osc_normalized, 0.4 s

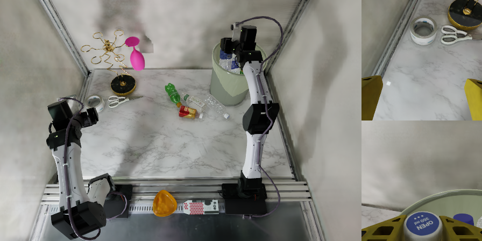R 644 -243 324, 89 24 -39, 21 -97 -12, 28. L 273 403 251, 74 23 -63, 30 -96 0, 81. Camera -166 -6 965, 50 -1 -87, -1 -100 1

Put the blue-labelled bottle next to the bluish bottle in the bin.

[0.000, 0.004, -0.002, 0.001, -0.003, 0.005, 0.13, 0.000, 0.000, 0.000, 0.000, 0.000, 0.000, -0.76]
